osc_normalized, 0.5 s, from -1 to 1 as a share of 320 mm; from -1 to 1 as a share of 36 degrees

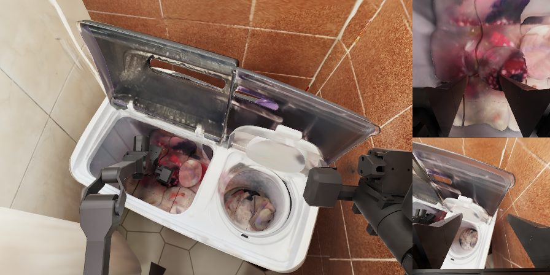R 352 -235 288, 77 -1 -63, -2 -100 0, 86. L 503 243 -255, 25 -6 -97, -36 -93 -3, 57. Camera 201 14 708, 43 2 -90, 4 -100 0

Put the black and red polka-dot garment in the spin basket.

[0.000, 0.000, 0.000, 0.000, 0.000, 0.000, -1.00, 0.036, -0.002, -0.043, 0.012, -0.034, 0.018, -0.37]
